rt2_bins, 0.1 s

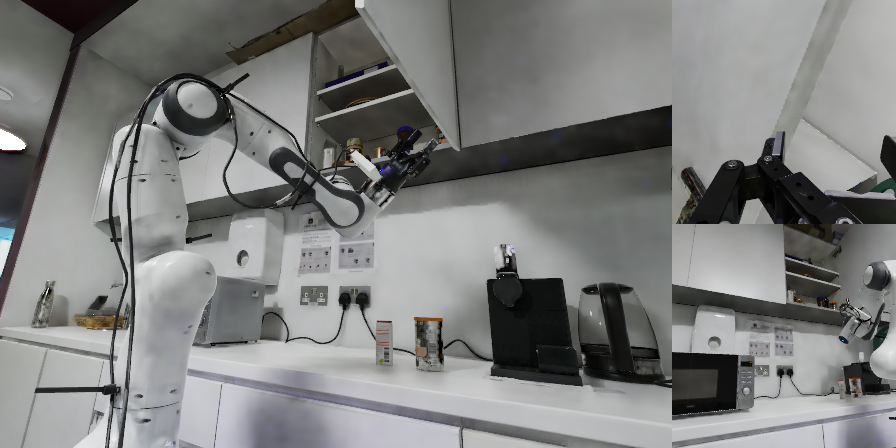R 400 -383 585, -5 -74 67, -39 -61 -70, 75. Camera -364 -580 131, 82 50 27, 51 -86 4

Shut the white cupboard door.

0 122 131 136 119 116 128 18
